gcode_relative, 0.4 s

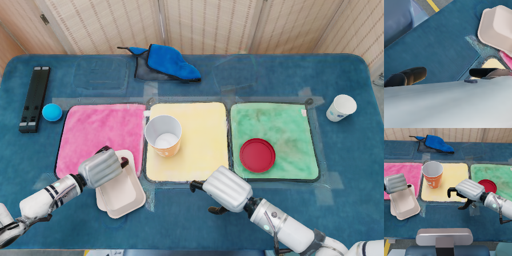R 323 -31 135, -19 56 -81, 69 66 30, 57, tips -5 91 131, -15 139 146, -20 83 87, -35 85 76, -54 85 73. L 441 260 64, 25 18 -95, 48 -88 -4, 87, tips 5 76 142, 16 152 148, 23 82 86, 33 89 71, 50 88 64. Camera 212 -13 850, 41 1 -91, -2 -100 -2

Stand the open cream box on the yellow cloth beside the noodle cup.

T1 G91 G1 X0.0 Y0.0 Z0.0 A0.0 B0.0 C0.0 S54.6
T2 G91 G1 X0.3 Y0.3 Z-0.9 A-1.5 B-0.8 C0.1 S93.8
